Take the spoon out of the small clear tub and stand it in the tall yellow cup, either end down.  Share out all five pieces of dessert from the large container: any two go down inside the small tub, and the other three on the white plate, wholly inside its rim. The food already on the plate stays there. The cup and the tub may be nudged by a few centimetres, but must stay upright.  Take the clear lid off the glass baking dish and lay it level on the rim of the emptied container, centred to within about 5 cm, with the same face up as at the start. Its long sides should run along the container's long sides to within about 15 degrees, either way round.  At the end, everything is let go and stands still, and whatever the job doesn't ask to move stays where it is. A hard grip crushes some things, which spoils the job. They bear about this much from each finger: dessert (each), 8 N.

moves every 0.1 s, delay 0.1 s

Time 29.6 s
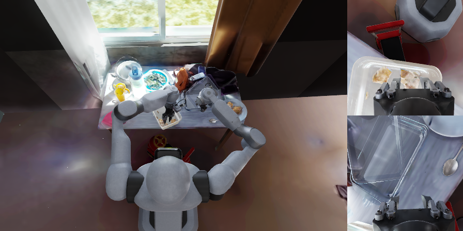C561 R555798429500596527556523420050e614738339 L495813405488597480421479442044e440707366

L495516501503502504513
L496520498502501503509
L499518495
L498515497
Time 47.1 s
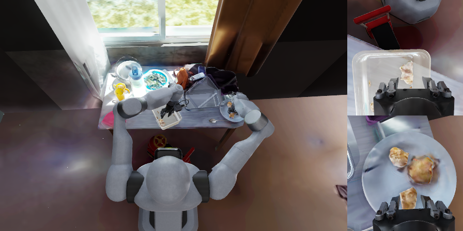C561 R627824430518596519596486477047e608695343 L490803410475597492414474457054e446694364

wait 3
R499488499
R498475499
R495468500
R494472499
R494478498
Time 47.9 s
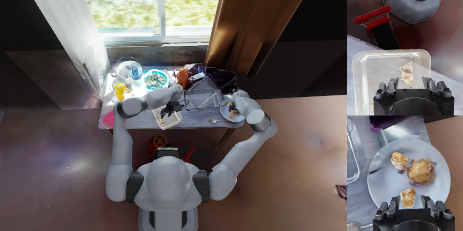C561 R625812430518596520596486477047e608689341 L490803410475597492414474457054e446694364

R496483499
R496486499
R497488499
R497490499
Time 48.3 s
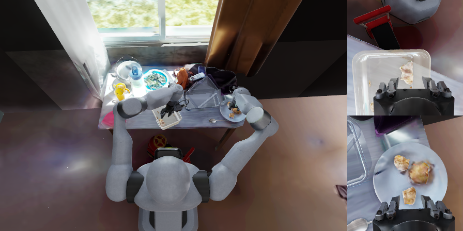C561 R624806430519596520596486477047e605683341 L490803410475597492414474457054e446694364

R497492499
R498493499
R498494499
R498493499
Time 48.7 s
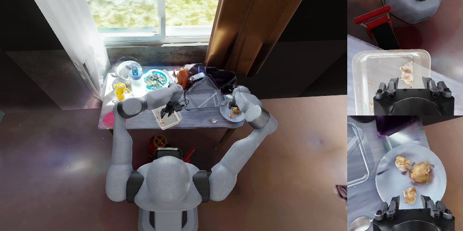C561 R623803430519596520596486477047e602680341 L490803410475597492414474457054e446694364

R498494499
R499497499
hold
hold
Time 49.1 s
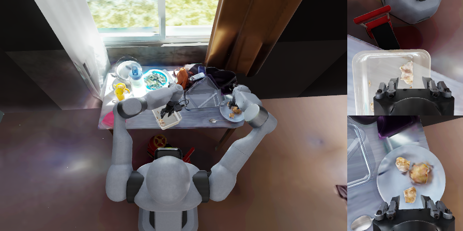C561 R623802430519596519596486477047e600678341 L490803410475597492414474457054e446694364

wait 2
R486500499500503502505 L499514500500500499494
R473499498501506503505 L498527499500500498494
R466497499502506503500 L495536496499500498495
R465497499502506504500e516505491 L493536497
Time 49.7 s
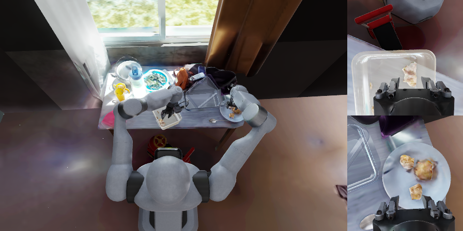C561 R613802429517597519594489469051e604680340 L490813410478597493413477457048e445699365

R465497498501507504500e540527483 L494531497e492526504
R462498499502507505500 L494526498499500500500e492525503
R458498501503506506500 L496524496
R458498501502506506500e530551492 L495523498
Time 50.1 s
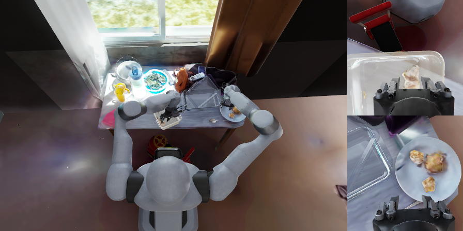C561 R602801429516597520591493460051e613689336 L489823410478597492412477458048e444706366

R460499499502507506500e521550496 L495514499
R460498500502507505500 L496505500e494508500
R462498499502507504500 L498499501500500500485e493506500
R463498499502507505500 L499500499500499499485
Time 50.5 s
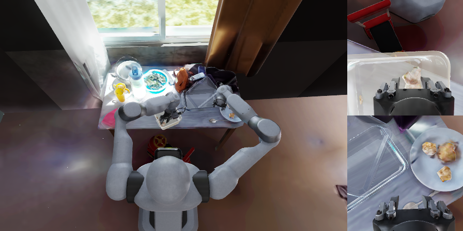C561 R586800429512597521586500449051e619706335 L488826409478597492412477458040e443710366

R465499498502506505500 L499500500500499500489
R465498498502506504500
R465498497501507504500
R463498498501507504500e493520509
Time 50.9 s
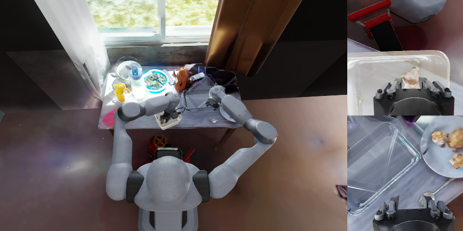C561 R572799429509597522580506440051e618714337 L487826410478597492413477457036e442710366

R478499499501504503500 L500500499500500500507
R481499499501503502500
R483499499501505502500
R479499499501504502500e494516506 Le496505500
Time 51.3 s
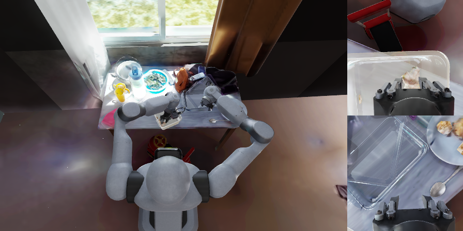C561 R565798429508597523577509436051e616718339 L487826409478597492413477457036e442710366

R487500499e497517503 Le496505500
R489500499500502502500
R490499500
R489499500501502501500
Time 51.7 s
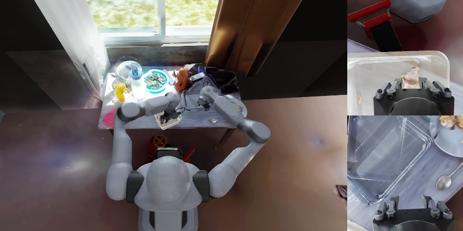C561 R560798428506597523575511434051e615722341 L487826409478597492413476457036e442711366

R491500499e497512502
R493500499500502501500e497514502
R491500500
R493499501501502501500
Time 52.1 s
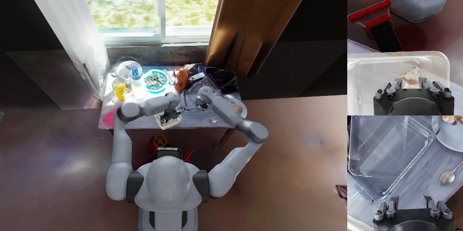C561 R556798428506597524573512433051e614724342 L488826409478597492413477457036e442711366

R495500500
R498500500
Re499506500
Re499506500
